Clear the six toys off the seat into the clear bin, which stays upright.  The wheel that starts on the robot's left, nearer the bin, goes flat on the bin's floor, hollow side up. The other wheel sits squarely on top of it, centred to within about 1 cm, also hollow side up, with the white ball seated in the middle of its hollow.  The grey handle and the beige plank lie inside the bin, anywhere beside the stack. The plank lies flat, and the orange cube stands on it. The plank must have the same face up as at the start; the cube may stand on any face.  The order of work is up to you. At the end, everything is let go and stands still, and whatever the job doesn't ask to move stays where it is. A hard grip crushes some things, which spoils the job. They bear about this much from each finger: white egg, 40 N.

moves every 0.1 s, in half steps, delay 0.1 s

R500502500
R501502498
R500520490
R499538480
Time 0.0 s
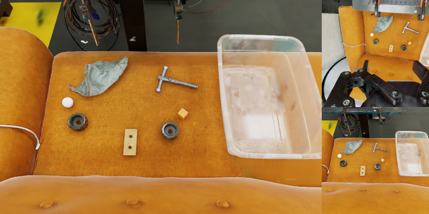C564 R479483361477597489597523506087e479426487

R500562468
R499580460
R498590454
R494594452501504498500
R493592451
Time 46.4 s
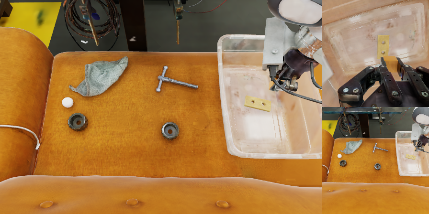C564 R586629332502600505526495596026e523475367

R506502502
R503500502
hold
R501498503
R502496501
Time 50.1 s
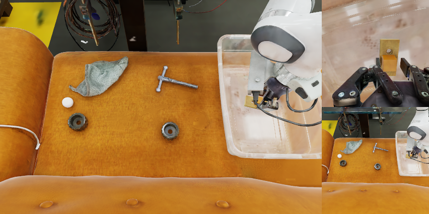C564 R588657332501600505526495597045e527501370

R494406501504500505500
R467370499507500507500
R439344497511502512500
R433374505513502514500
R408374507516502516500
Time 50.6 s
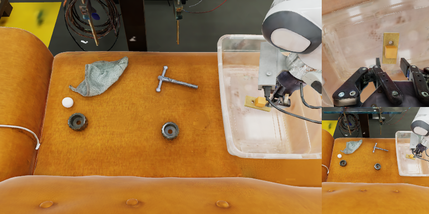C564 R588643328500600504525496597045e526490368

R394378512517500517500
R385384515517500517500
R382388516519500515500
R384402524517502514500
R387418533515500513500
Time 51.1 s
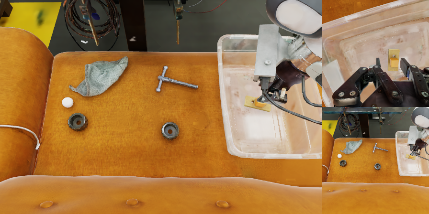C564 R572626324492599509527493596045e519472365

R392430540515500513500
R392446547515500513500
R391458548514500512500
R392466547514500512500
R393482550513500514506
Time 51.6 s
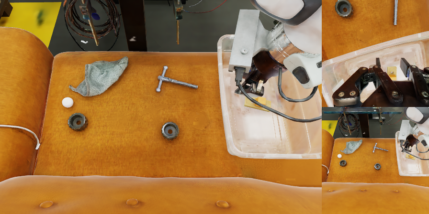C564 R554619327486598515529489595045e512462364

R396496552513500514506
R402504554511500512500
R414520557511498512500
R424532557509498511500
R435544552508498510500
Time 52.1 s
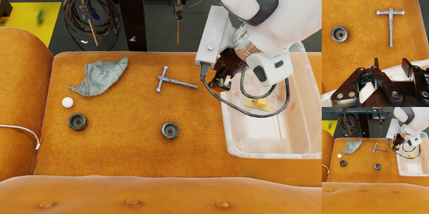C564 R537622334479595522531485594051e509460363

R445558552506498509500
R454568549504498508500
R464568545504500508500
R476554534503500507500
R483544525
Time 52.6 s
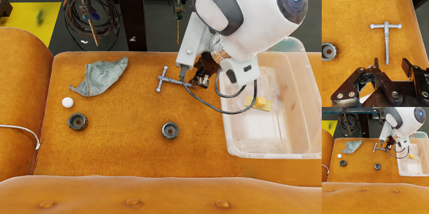C564 R527633344474593527531482593051e509466361

R489536516
R489532512498500506500
R493526510
R494522508
R494520508
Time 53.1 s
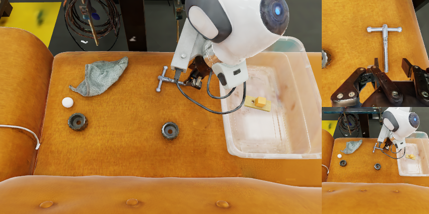C564 R525639347472592528531481593051e510472360

R494518508
R494518508498502503500
R495514507
R498512506
R498512506
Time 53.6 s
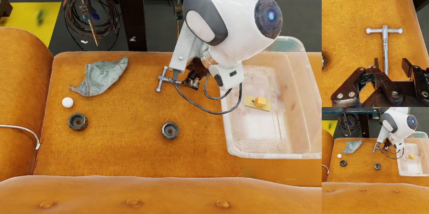C564 R523642349472591529532481593051e511474360

R498510506
R499508504
R501504503
hold
hold
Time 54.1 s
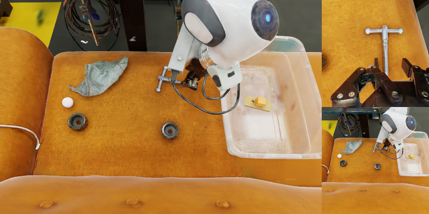C564 R523644349472591529532480593051e511476360

hold
hold
hold
hold
hold
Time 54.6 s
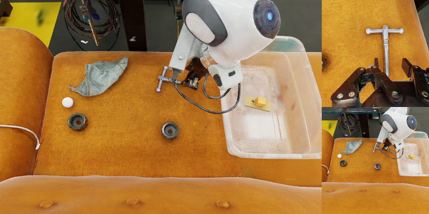C564 R523644349471592528532482593051e511476360

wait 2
R495508507
R491516513
R484538520
R475556522
R472564519
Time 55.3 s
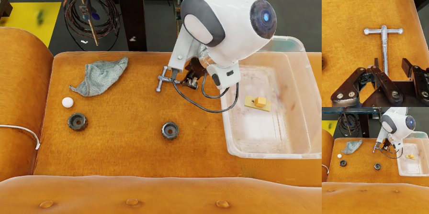C564 R522646351471592528532482593051e511478360

R474568513
R480560508
R486550503
R490536498
R493526495
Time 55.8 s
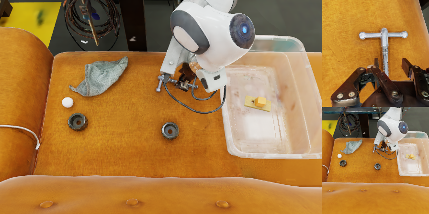C564 R518657355472591529533481593051e511486359

R495516494499498502493
R496510492499498502493
R496506492499498502489
R496504492499498502495
R496502495501498503490
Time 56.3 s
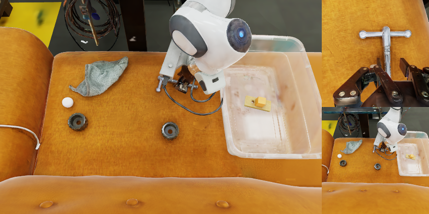C564 R518659355472592529533481593040e511489359

R495502497501498503494
R495502497501498503488
R496502499501498503493
R496500499501500503489
R497500501501500503494
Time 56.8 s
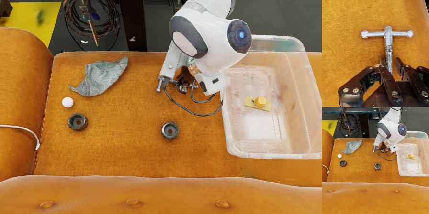C564 R518660354471592528532482593026e512490359

R499498502502500501475
R499498502502500501480
R499498502500500500483
R501500503500500500490
R502498501500500500490
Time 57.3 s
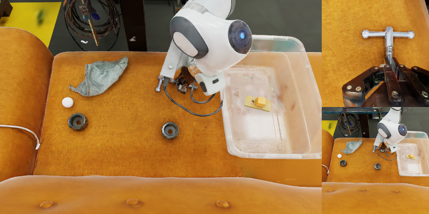C564 R517660354470591528532482593011e512489359

R502496501500500500490
R508474496
R514452490
R512408479
R505368475
R491334472
R487362486
R477352491
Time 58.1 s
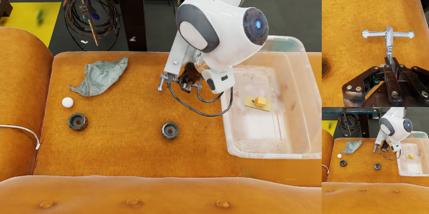C564 R519647348469591526532485594011e511478360

R479350495505500496490
R485336490506500495490
R515346489506498495490
R542360488506498495490
R567392495506498495490
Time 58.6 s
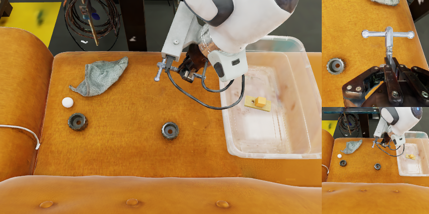C564 R518623342468591526533485593011e506459363

R579420502506498495490
R585448503503498495490
R590466497
R592476493
R596482491
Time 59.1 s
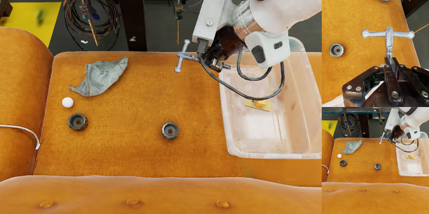C564 R533611341469591526531483594011e508451367

R599490491
R599498491
R601508492504502498490
R603512491
R602514493
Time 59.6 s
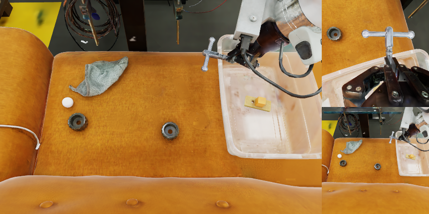C564 R550609340469591526529483594011e514454369

R604520494
R603524499
R602526500
R592540511
R582550518
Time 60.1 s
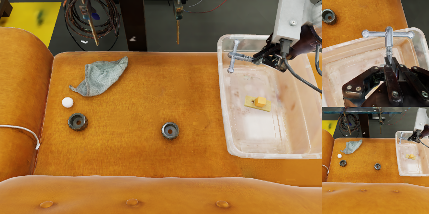C564 R568611341469591526529483594011e522462370

R569556524
R549546517
R533542516
R522536513
R515532513
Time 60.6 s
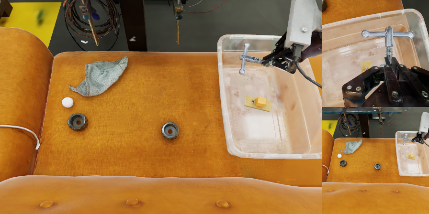C564 R578619345468591526529483594011e528472371

R512524511
R513522509
R514518507
R514518507
R514520507
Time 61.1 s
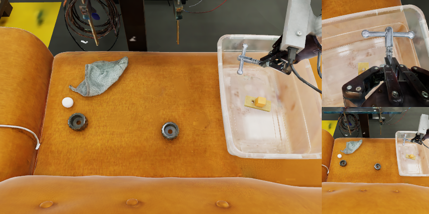C564 R578624348468591527529482594011e529476371

R514516505
R515516503
R515516503499502494490
R514514500499502494490
R514512497499504494490
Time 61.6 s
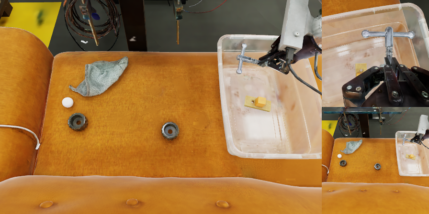C564 R579626350467590528529482594011e530477372

R513510495499504494490
R512508494499504494490
R512506494499504494490
R511506495499504494490
R509504497
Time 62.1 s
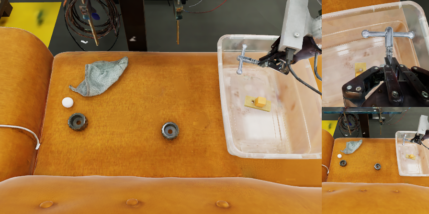C564 R579626350468591527529482594011e530478372

R507504497
hold
hold
hold
hold
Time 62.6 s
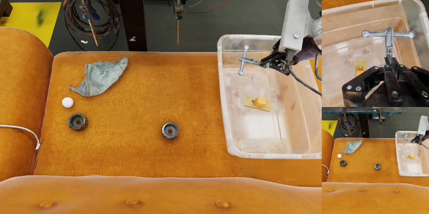C564 R580627350470591528530482594011e530479372

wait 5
R499500502
R497520508
R498538513
R498566513
R500588510
R502598504
R504600498
R505598493496496502490
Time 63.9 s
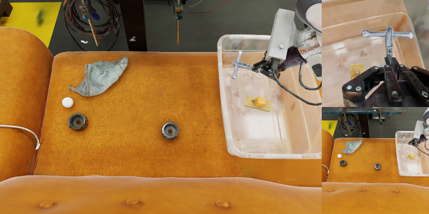C564 R579638353471591530532480593011e531487372

R507588490494494501490
R507578486494494501490
R507564486496492499490
R506554485497492501490
R505540486497492501490
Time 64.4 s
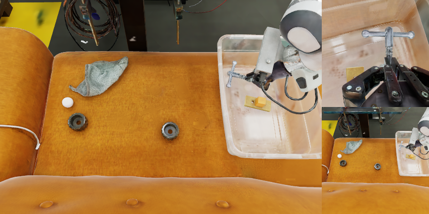C564 R580653353471591529533481592011e532501374

R502530487496494502490
R500518490498494503490
R498510492498492503490
R497504493499492504490
R496500495499492504490
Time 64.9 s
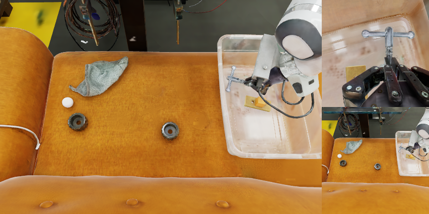C564 R580657352472592529533481593011e532507376

R495500497499492504490e516502516
R492500497499492504490e516500516
R494498498499494504528
R497498501501496503528
R497498501502500501527
